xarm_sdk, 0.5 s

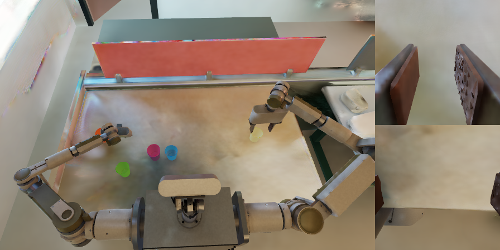R 423 -371 402, 0 -1 -100, 3 -100 1, 84. L 561 371 154, 38 2 -93, -2 -100 -3, 26. Camera -141 16 1335, 54 -3 -84, -4 -100 1
right.set_servo_cartesian([423.0, -370.6, 401.6, 179.6, 0.1, 2.0])
right.set_gripper_position(850)
left.set_servo_cartesian([560.6, 371.0, 154.1, -178.4, -22.1, -1.7])
left.set_gripper_position(267)

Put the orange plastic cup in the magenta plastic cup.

right.set_servo_cartesian([423.0, -370.8, 401.6, 179.6, 0.1, 2.1])
left.set_servo_cartesian([611.1, 475.8, 136.3, -171.2, -29.1, 4.7])
left.set_gripper_position(268)
